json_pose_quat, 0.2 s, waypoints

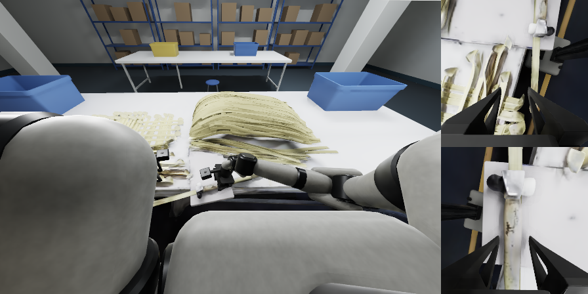R 355 71 36, -11 32 -94, 96 28 -1, 54. L 353 323 121, 10 -33 -94, -96 -29 0, 50. Base. Camera 66 62 586, 70 0 -71, 0 -100 0
{"right": {"position": [0.355, 0.071, 0.036], "rotation": [0.142, -0.590, -0.789, -0.097], "gripper": 0.054}, "left": {"position": [0.353, 0.323, 0.121], "rotation": [0.105, 0.791, -0.586, 0.141], "gripper": 0.050}, "base": [0.000, 0.000, 0.000]}

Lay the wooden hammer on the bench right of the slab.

{"right": {"position": [0.354, 0.072, 0.036], "rotation": [0.143, -0.588, -0.790, -0.098], "gripper": 0.014}, "left": {"gripper": 0.049}}
